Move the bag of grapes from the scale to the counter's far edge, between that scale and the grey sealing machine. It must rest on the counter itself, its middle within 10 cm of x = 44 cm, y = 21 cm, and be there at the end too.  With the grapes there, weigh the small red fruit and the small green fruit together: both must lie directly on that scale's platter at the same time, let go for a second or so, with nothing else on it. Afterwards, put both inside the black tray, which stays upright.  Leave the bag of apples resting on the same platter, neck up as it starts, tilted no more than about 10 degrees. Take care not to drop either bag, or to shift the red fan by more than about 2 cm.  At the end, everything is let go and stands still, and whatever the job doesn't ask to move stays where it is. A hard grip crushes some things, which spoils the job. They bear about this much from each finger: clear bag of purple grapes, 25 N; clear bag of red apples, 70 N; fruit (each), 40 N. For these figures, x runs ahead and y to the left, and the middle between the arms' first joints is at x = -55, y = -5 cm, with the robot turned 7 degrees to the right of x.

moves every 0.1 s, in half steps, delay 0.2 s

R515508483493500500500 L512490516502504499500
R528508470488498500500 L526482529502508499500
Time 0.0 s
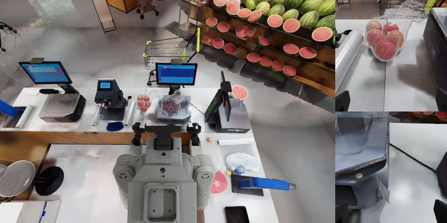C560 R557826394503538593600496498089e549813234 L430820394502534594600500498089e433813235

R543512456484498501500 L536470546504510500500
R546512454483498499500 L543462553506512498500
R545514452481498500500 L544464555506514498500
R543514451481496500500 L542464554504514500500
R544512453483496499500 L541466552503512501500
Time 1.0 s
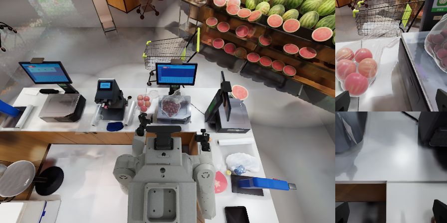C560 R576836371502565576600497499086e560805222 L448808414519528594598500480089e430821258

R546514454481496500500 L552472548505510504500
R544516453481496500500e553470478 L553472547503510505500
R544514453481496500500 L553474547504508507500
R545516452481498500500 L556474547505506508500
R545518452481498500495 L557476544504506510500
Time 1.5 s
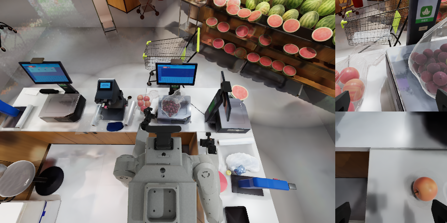C560 R587841358500577564600499501084e570799217 L461801426526525593596506472089e430822273

R544518453481496500495 L557480542502504511500
R541514460483496499500 L557480542505504511500
R536510467486498500500 L562480541505504511500
R516504485494498502500 L563484538504502514500
R508498497 L561484537504500517500
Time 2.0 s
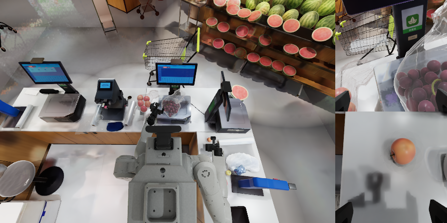C560 R598846346499586550600500502079e579792212 L476798435528525593593517467089e432822287

R500494504 L566486533504500517494
R497494507 L566488533504498517494
R498494508 L567492531505498518494
R498494508 L569494527505498518500
R499494506 L568496525503496519500
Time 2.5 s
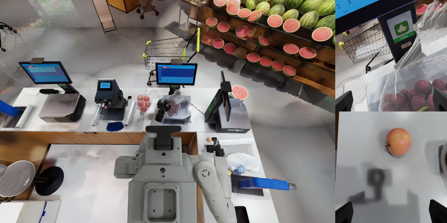C560 R600847344499588548600500503079e584788211 L492796443524525594589533469083e437821300

R500496504 L568496525502494522500
R500498504 L572498523504494521500
L570498520504494521500
L544498512501496513500
L537498510502498511493
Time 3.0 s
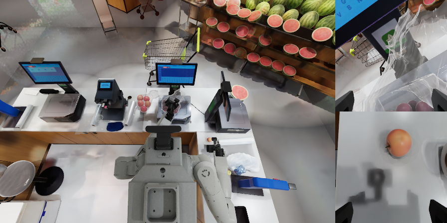C560 R600847344499588548600500503079e585789211 L509797449514525596582551474081e445818309

Re512494500 L532500513501496513493
Re512492500 L535502513501494513500
L536496508501496509500
R500502496 L524494504
R500502496 L515496505500498504500
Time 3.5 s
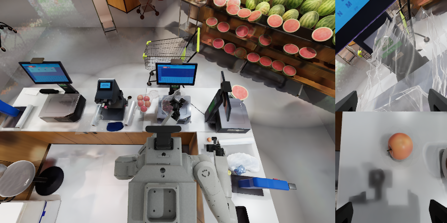C560 R600846345498587549600500503079e586788212 L518798451508525597576561478073e451816314

L513498506
L515500505500498504500
L519496504500498504500
L521496503500498504500
L519498504499498506500
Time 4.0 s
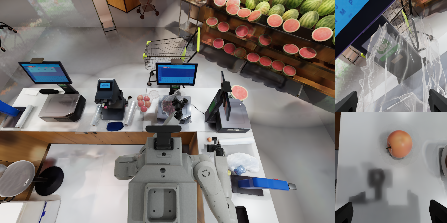C560 R600846345498588548600500503079e586788211 L522799452506524597573565480073e454815316

Re513492501 L514496503
Re513492501 L508494502
L503496501
hold
hold
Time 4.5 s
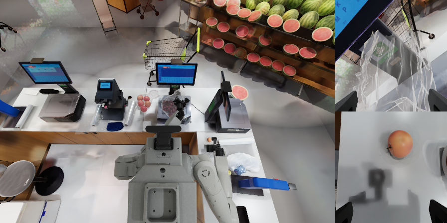C560 R600846345498588548600500503079e587787211 L525799452504524597572567480073e456814318

L503496501
hold
hold
hold
hold
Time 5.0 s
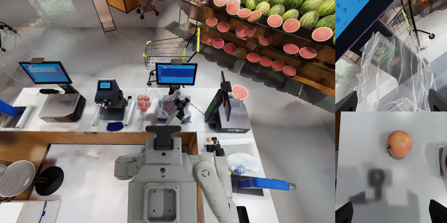C560 R600846345498588548600500503079e587787212 L525798452504524597572567480073e457814318

hold
R502510515 L499504513
R505520530 L498510523
R509528547 L497514535500502500495
R513530558 L496514543502502499495
R513532561 L499512546502502499492
R513532561e533524559 L500512545500502500495
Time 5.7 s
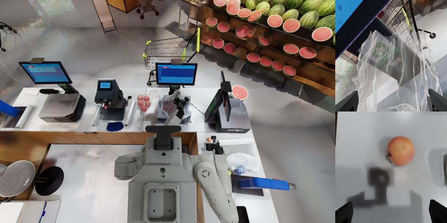C560 R600851350498588548600501503079e589791217 L524801457504524597571567480070e457812321

R511534555500500500495e534516554 L504508543500500500495
R510536548499498498495 L504506540
R508536542501500497495 L505506535e494482535
R502536537 L505504530e488484534
R503532527e524500527 L498502527
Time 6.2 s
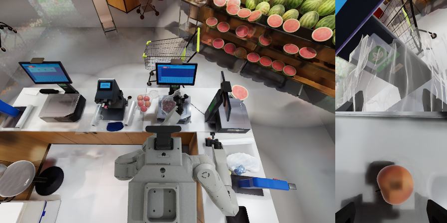C560 R602861362498588547600500504074e595796229 L524804467504525597571567480061e459809327

R504526521e531494523 L492500524
R505514516 L498502515
R508508512 L502502511
R503504508502500499495 L503500505502502499495e489496512
R500502504500500500495e512494504 L501498502502502499495e488498510
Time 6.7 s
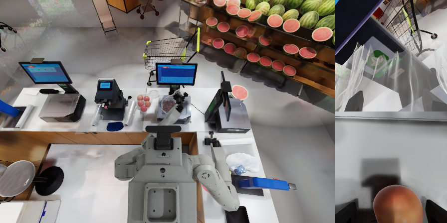C560 R602868367498588547600500504072e599797235 L524805473504525597571567480061e459806332

R499502503500500500492e512494504 L498496504500500500492
R501500502500500500492 L492498505500498500492
R503500501500500500492 L498498501500500500492
R503500501500500500492 L498500501500500500492
R503500501500500500492 L500498500500500500492
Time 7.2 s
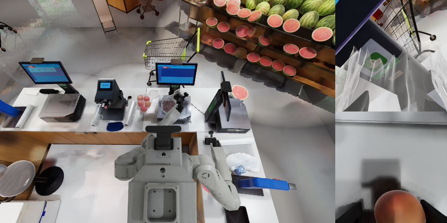C560 R601868367498588548600500504059e600797235 L525805473505525597571567479048e458806334

R500500500500500500492 L500498500500500500492
R500500500500500500492 L500500500500500500492
R500500500500500500492 L498500501500500500492
R500500500500500500492 L500500500500500500495
R500500500500500500492 L500500500500500500495
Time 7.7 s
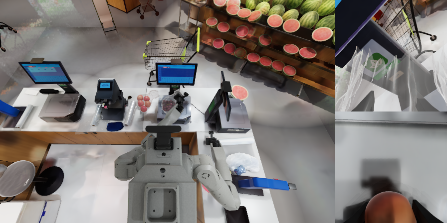C560 R602868367498588548600500504043e600797235 L525805473505524597571567480038e458806334

R500500500500500500495 L500500500500500500506
R500500500500500500495
R500482500500500500506 L506500491500510500500
R500464500 L513500480500522500500
R497440502 L512504474500528500500
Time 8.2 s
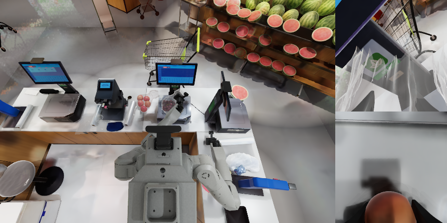C560 R602868367498588548600500504042e600796235 L525805473506524597571567479038e457806334

R490428504e539468494 L507502474501528502500
R488440503503496501500e548462498 L505502478501522502500
R485440502501490497500 L504502476501524502500
R482434505501492497500 L509500470503530501500e435500506
R473448503501494502500e540468503 L500502478503522501500e445498507
